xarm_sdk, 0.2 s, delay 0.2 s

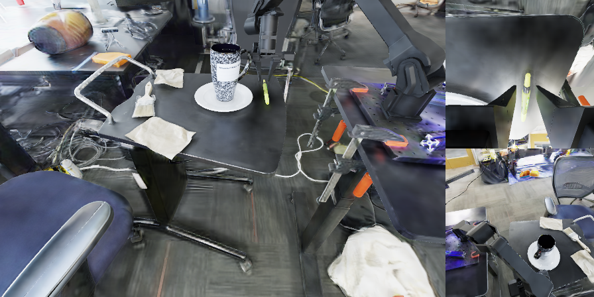R 318 -257 23, -7 36 -93, -99 -17 0, 26. Camera 304 492 376, 16 -70 -69, -98 -22 1
arm.set_servo_cartesian([318.0, -257.4, 22.9, 179.8, 21.5, -80.3])
arm.set_gripper_position(258)

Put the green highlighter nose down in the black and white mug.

arm.set_servo_cartesian([316.9, -257.5, 16.6, 179.8, 21.5, -80.1])
arm.set_gripper_position(256)
